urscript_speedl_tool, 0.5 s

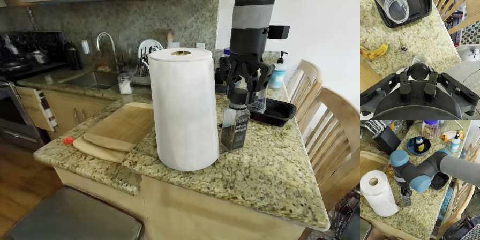R 149 185 416, 1 100 -1, 57 -1 -82, 50. Camera 355, -1 52 85, 100 3 0

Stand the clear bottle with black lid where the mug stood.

speedl(in_tool([0.005, 0.002, 0.004, 0.00, 0.00, 0.01]), a=5)
rq_move(227)
